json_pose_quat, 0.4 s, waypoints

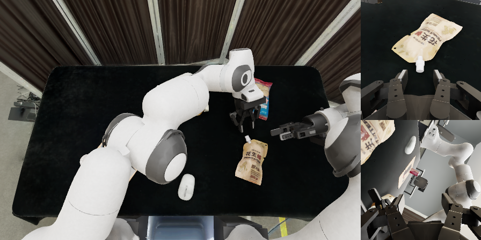R 393 -350 173, -28 95 -14, -48 -1 87, 61. L 460 -271 59, -62 -25 -74, -38 93 0, 43. Camera 173 0 857, 36 2 -93, 4 -100 -1
{"right": {"position": [0.393, -0.350, 0.173], "rotation": [0.066, -0.285, 0.699, 0.652], "gripper": 0.061}, "left": {"position": [0.460, -0.271, 0.059], "rotation": [0.351, 0.180, -0.916, 0.068], "gripper": 0.043}}

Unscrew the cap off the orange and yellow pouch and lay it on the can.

{"left": {"position": [0.431, -0.285, 0.026], "rotation": [0.352, 0.182, -0.916, 0.068], "gripper": 0.034}}
